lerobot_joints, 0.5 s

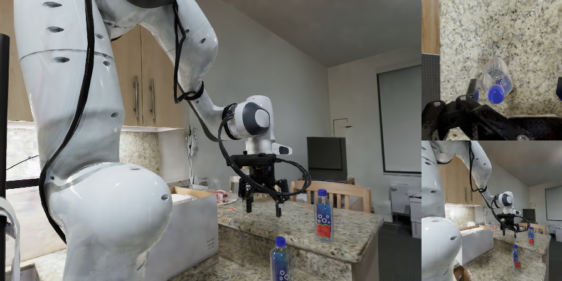R joints 1 -11 0 -140 -1 128 -3, 447 4 262, -6 -3 -100, -10 99 -3, 88. Camera -119 -338 465, 72 69 3, 69 -72 -4
{"j1.pos": 0.6, "j2.pos": -10.6, "j3.pos": 0.5, "j4.pos": -140.3, "j5.pos": -1.2, "j6.pos": 127.5, "j7.pos": -2.6, "grip.pos": 100}

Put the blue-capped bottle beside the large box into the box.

{"j1.pos": -0.5, "j2.pos": -0.8, "j3.pos": -0.8, "j4.pos": -133.9, "j5.pos": -0.1, "j6.pos": 132.8, "j7.pos": -2.3, "grip.pos": 100}
